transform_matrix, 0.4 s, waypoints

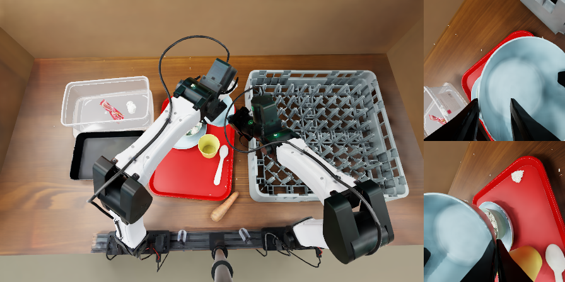R 382 -61 153, 58 51 -64, -33 -57 -75, 4. L 412 14 218, 51 0 -86, -63 -69 -37, 34. Camera 34 8 862, 35 -1 -94, -3 -100 0
right matrix: 0.747 -0.327 0.579 0.382 -0.644 -0.572 0.508 -0.061 0.165 -0.752 -0.638 0.153; gripper: 0.004
left matrix: 0.589 -0.627 0.510 0.412 -0.727 -0.686 -0.004 0.014 0.353 -0.368 -0.860 0.218; gripper: 0.034

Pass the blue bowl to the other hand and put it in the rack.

right matrix: 0.814 -0.251 0.524 0.371 -0.510 -0.740 0.439 -0.101 0.278 -0.624 -0.730 0.173; gripper: 0.000
left matrix: 0.554 -0.608 0.569 0.410 -0.719 -0.694 -0.041 0.021 0.420 -0.386 -0.821 0.268
